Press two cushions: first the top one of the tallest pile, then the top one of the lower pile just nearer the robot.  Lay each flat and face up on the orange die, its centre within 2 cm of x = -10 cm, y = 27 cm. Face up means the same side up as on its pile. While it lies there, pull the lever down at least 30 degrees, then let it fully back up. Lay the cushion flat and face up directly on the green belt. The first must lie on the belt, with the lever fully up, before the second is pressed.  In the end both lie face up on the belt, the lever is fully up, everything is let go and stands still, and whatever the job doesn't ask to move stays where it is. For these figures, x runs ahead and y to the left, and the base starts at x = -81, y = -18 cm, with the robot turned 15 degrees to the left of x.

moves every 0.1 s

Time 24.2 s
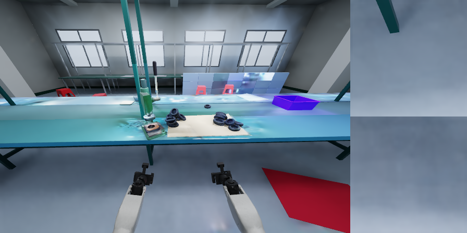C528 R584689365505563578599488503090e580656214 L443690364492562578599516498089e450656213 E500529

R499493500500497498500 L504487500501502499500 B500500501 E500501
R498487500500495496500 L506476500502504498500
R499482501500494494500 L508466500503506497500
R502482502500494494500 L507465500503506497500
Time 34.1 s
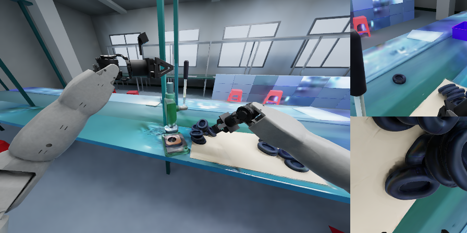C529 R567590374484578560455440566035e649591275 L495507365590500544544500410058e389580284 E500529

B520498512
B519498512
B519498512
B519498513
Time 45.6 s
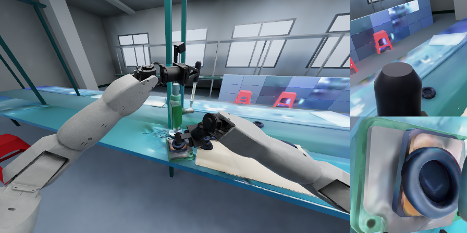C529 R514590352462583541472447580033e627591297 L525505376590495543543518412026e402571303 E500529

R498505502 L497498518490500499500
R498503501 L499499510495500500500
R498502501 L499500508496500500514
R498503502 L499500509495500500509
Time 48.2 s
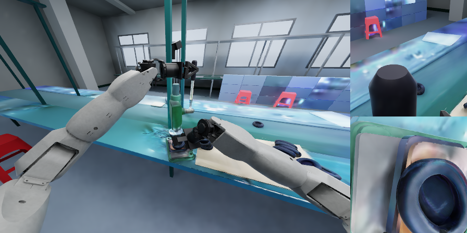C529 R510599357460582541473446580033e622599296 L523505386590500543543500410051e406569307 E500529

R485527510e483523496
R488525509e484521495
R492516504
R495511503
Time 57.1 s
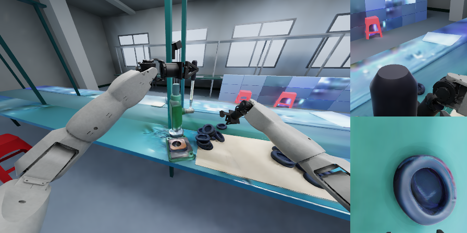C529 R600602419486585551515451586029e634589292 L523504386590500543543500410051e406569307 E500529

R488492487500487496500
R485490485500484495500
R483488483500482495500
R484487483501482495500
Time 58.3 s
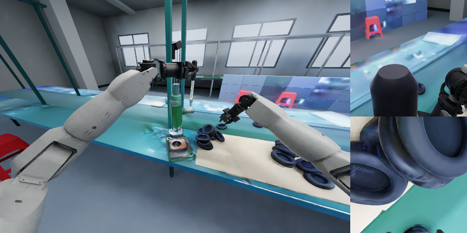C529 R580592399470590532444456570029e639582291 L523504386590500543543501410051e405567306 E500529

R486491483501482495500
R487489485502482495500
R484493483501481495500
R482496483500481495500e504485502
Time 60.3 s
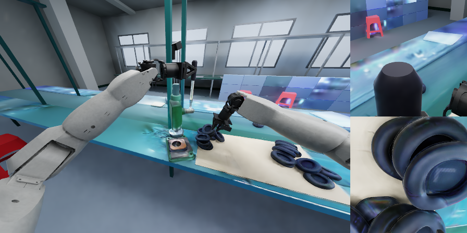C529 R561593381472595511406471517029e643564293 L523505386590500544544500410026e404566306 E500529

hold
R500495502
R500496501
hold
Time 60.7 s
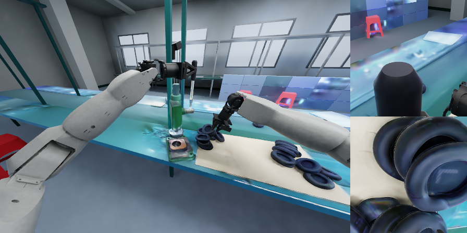C529 R561593381472595511406471517029e644563293 L523505386590500544544500410026e404566306 E500529

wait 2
R496511502501498502500
R492522503501497503500
R489532502500497503500
R488539501499498502500
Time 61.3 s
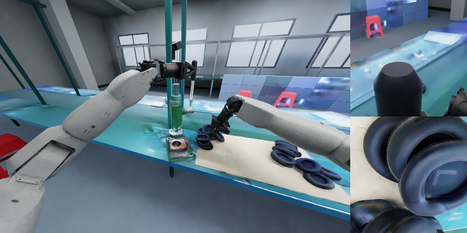C529 R559598383468594513407467514029e643566293 L523505386590500544544500410026e404566306 E500529

R487538501
R486533501
R488524501
R491519500
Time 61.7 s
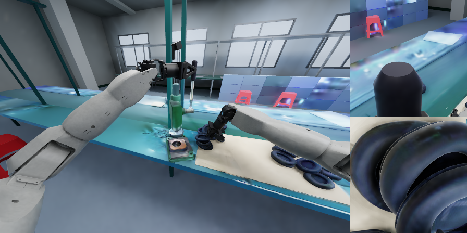C529 R556609384468594512407466513029e641571294 L523505386590500544544500410026e404566306 E500529

R494511500500499501480
R497506500500499500480
R498503499499500500488
R498502499499500500491
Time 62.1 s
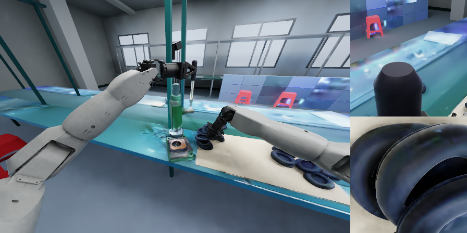C529 R555611384467594512407466513020e641571294 L523505386590500544544500410026e404566306 E500529

R498502500500500500491
R498502500500499500491
R497496497
R497490496
R498480495
R498473495
R498474497
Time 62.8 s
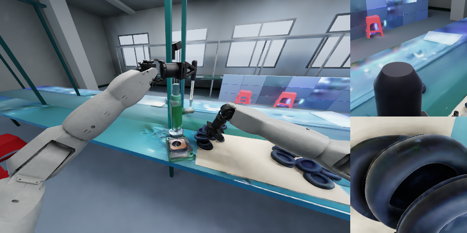C529 R553606382467594510407466512020e640570294 L523505386590500544544500410026e404566306 E500529

R500477499
R502487500
R502495500
R502498500
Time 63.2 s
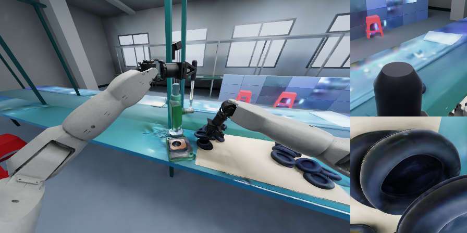C529 R553602381467594511407466512020e641568295 L523505386590500544544500410026e404566306 E500529

R502498500
R502498500
R502498500
R502498500
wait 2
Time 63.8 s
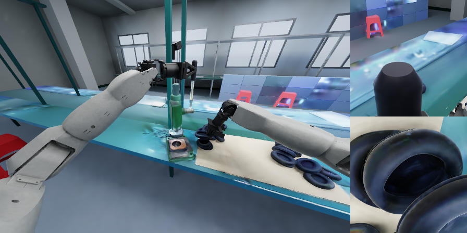C529 R553602381467594511407466512020e641568294 L523505386590500544544500410026e404566306 E500529

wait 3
R494500493500505500490
R489500485500509500490
R483500475500512501490
R481501471500513501490
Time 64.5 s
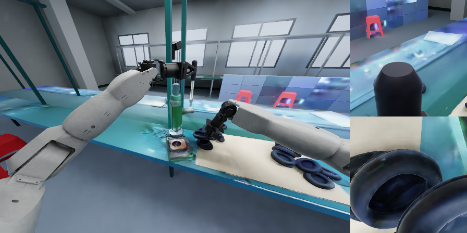C529 R548600375468593516410465525020e643567293 L523505386590500544544500410026e404566306 E500529

R481504469500514500490
R481505470500514500490
R480504470500514500490
R480504470499515501490
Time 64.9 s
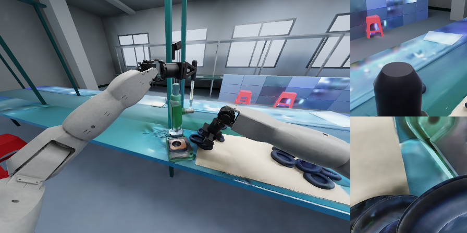C529 R540600364471593523418464544019e644569292 L523505386590500544544500410026e404566306 E500529

R478504472499516501490
R476505475500517500490
R475505483500517500490
R471505488500516501490
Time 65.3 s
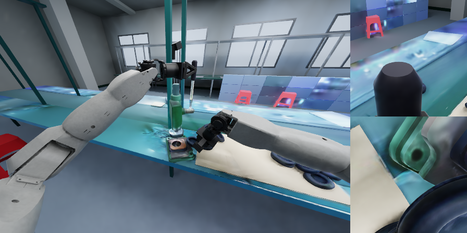C529 R533600356478593530433463564019e641570294 L523505386590500544544500410026e404566306 E500529

R473505495500517501490
R474504500500517501490
R472505502500516501490
R471503505502515501490
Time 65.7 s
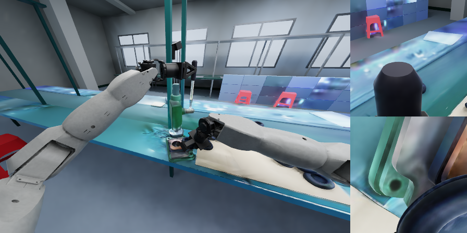C529 R524602356485592535452462579019e632571301 L523505386590500544544500410026e404566306 E500529

R467504507505509503490
R463505508507504504490
R467508508506501504490
R473513506504499503490
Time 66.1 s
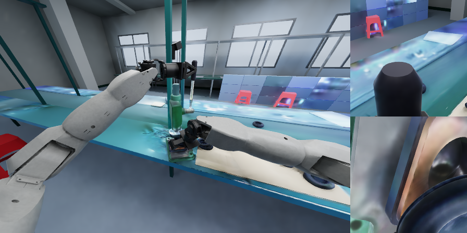C529 R512602360483588544459453578019e624574306 L523505386590500544544500410026e404566306 E500529

R483516505
R491516505e489520500
R496511503500500500516e492518499
R497508500500500500516
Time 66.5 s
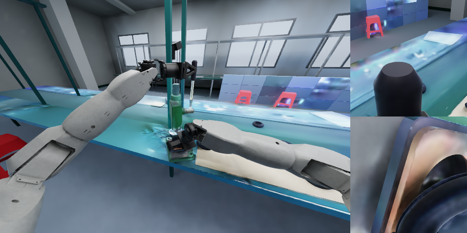C529 R510606363482587546460451577027e621579306 L523505386590500544544500410026e404566306 E500529

R497500495499500500512
R499492494
R500484492
R502478492e501494501
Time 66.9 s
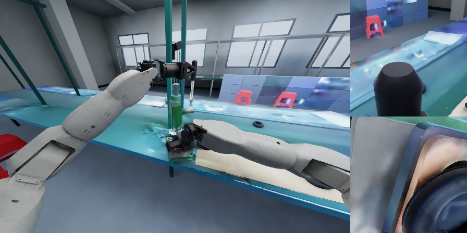C529 R509603359482588545459452578034e621579306 L523505386590500544544500410026e404566306 E500529

R506474489500499505500e510503493
R511474487499500511500
R516480482497500513500
R518485480495500513500
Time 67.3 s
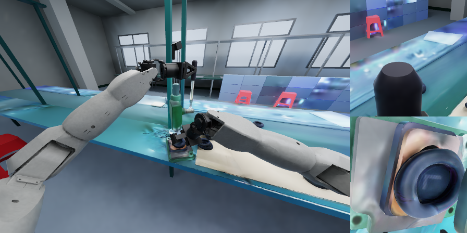C529 R513590354469584543467447578034e627580302 L523505386590500544544500410026e404566306 E500529

R513489484496500510500
R509492490498500507500
R504500495
R501503498e499509497
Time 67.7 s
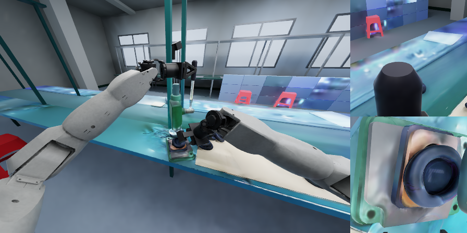C529 R516586351462582541471447580034e632583297 L523505386590500544544500410026e404566306 E500529

R499504500e497507499
R499504499
R498503499
R498503499
R498502500
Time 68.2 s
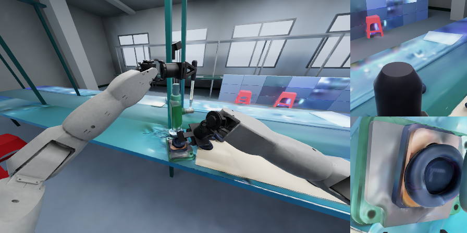C529 R516587351462582542471447580034e631584297 L523505386590500544544500410026e404566306 E500529

R499501499
hold
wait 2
L502501491505500501500
L504501481510500502500
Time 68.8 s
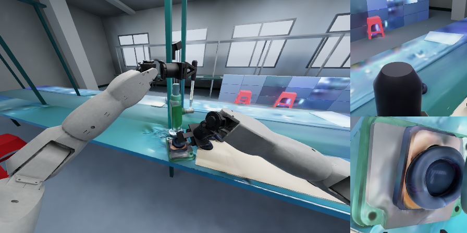C529 R516587350461582541471447580034e631585297 L524505385590499544544504410026e403566305 E500529

L505502470516501503500
L506505465518501504500
L506508463519501504500
L506510463519500503500
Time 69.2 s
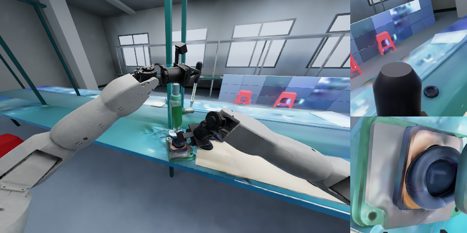C529 R516587350461582541471447580034e631585297 L526507372590493543543528414026e398568301 E500529

Re496506500 L506513464519500503500e488514487
Re496506500 L506515465519501504500e489515487
L505517469517501503500
R498501499 L505518472516500503500
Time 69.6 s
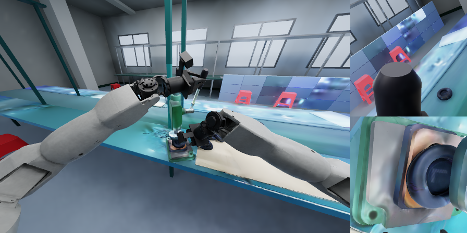C529 R516587351462583541471447580034e631586297 L528512359591487540540551424026e393572297 E500529

L503514479512500502500
L502511484509500502500
R499500502 L500503497501500500500
R499503503 L498497506496500499500
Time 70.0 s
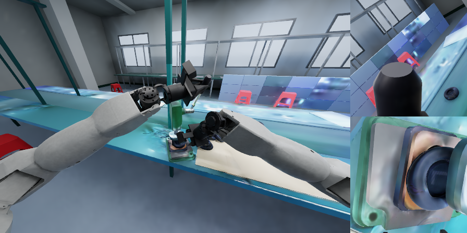C529 R516587350461583541471447580034e630586297 L529515354591485538540558429026e392573295 E500529

R499504504 L497490517489500498500
R499505505 L495485524485500497500
R499506505 L494484530482500497500
R498506504 L494485532481500496500
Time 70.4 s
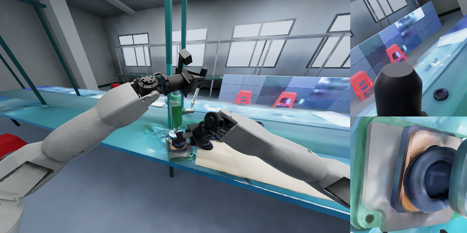C529 R515589352461583541471447580034e630587297 L528509364591489541542541419026e395571298 E500529

R498506504e494509500 L494487534481500496500e519500515
R498505504e494509500 L494489533482500497500e520502515
R498505502 L497493521489500498500
R499504502 L498496518491500498500
